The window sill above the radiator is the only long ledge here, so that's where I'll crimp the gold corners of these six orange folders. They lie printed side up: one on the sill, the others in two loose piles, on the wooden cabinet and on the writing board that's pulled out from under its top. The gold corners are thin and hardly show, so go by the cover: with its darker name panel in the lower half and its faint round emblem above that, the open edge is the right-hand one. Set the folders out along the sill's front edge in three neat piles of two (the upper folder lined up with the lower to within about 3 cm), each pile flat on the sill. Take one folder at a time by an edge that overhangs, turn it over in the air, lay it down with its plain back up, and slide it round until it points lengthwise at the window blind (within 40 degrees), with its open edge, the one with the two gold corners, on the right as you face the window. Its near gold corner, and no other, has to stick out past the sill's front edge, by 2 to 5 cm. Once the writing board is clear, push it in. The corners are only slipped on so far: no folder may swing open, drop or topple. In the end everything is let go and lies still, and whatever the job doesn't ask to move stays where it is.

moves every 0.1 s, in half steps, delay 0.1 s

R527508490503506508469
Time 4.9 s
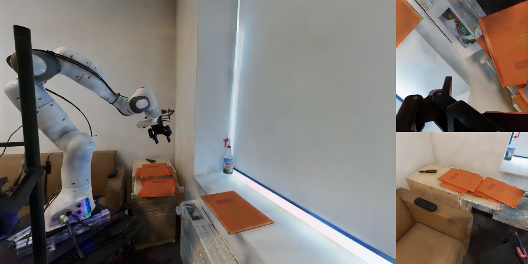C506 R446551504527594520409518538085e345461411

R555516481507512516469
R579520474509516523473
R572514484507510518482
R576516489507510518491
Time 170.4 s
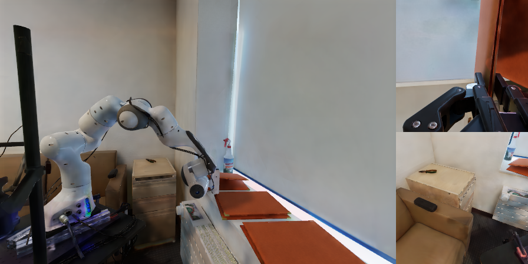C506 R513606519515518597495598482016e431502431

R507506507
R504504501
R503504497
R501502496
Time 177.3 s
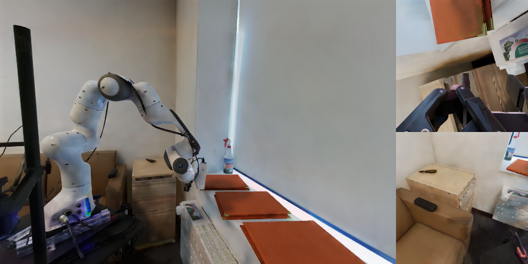C506 R490607494510558581484581444046e411476436

hold
hold
hold
hold
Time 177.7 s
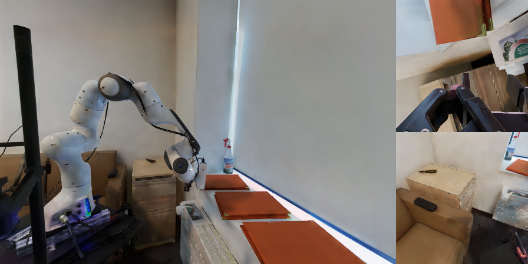C506 R490607494511558581484581443046e411476436

hold
hold
hold
hold
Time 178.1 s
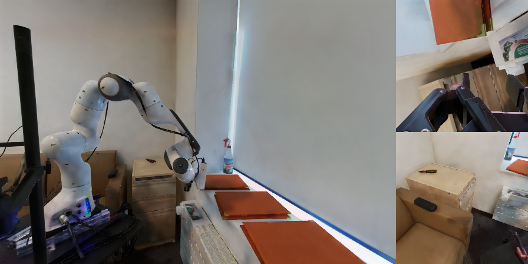C506 R490607494511558581484581444046e411476435

hold
hold
hold
hold
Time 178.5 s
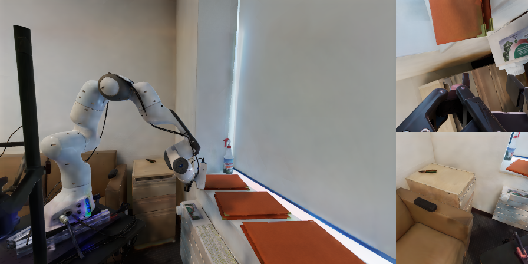C506 R490607494511558581484581444046e411476435

done
